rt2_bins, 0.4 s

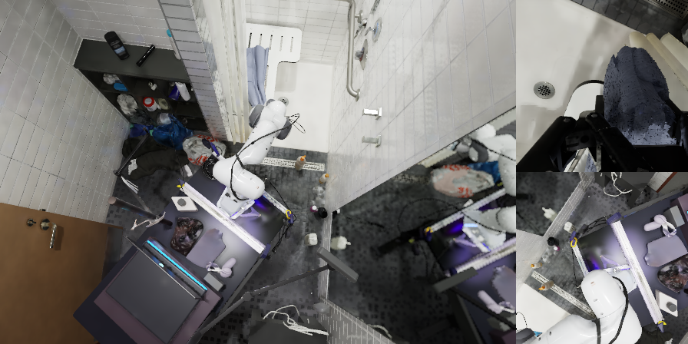R 566 266 189, 12 19 -98, -81 58 1, 51. Camera -202 -278 2084, 21 17 -96, 63 -78 0

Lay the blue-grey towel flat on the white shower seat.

0 138 140 106 132 125 125 220
